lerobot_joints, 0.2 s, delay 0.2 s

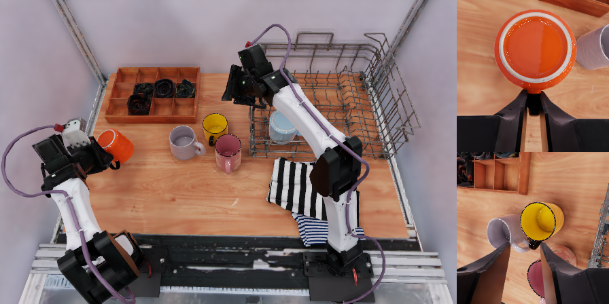R joints 33 121 123 -45 -4 36, 451 19 225, 58 44 -69, 12 -88 -46, 35. L joints 37 59 44 -28 35 8, 272 390 163, 82 -10 -57, 8 -95 29, 13. Camera -166 -1 948, 50 3 -86, 2 -100 -2
{"right_j1.pos": 32.6, "right_j2.pos": 120.5, "right_j3.pos": 123.0, "right_j4.pos": -45.2, "right_j5.pos": -3.7, "right_j6.pos": 36.0, "right_grip.pos": 41, "left_j1.pos": 36.8, "left_j2.pos": 58.7, "left_j3.pos": 43.6, "left_j4.pos": -27.6, "left_j5.pos": 34.6, "left_j6.pos": 7.7, "left_grip.pos": 15}

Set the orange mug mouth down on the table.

{"right_j1.pos": 36.4, "right_j2.pos": 130.1, "right_j3.pos": 132.2, "right_j4.pos": -56.1, "right_j5.pos": 4.6, "right_j6.pos": 25.2, "right_grip.pos": 40, "left_j1.pos": 48.5, "left_j2.pos": 56.3, "left_j3.pos": 44.0, "left_j4.pos": -38.1, "left_j5.pos": 36.7, "left_j6.pos": 33.0, "left_grip.pos": 0}
